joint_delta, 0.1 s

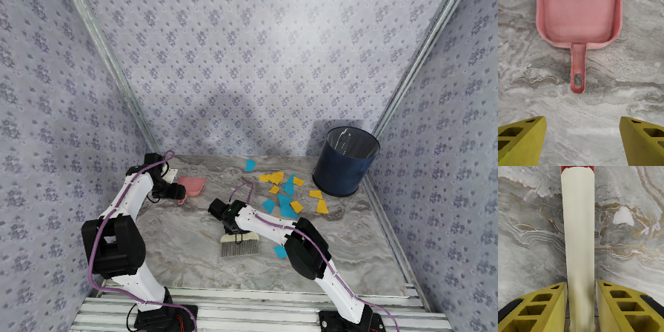R joints 57 135 114 -59 16 48, 310 82 31, 32 -3 -95, 10 -99 7, 23. L joints 9 103 87 -57 7 12, 399 362 135, 32 -5 -95, -4 -100 4, 61. Camera -65 9 831, 68 4 -73, 4 -100 -2

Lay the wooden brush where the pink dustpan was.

R496514523519490481489 L500498497505500503501
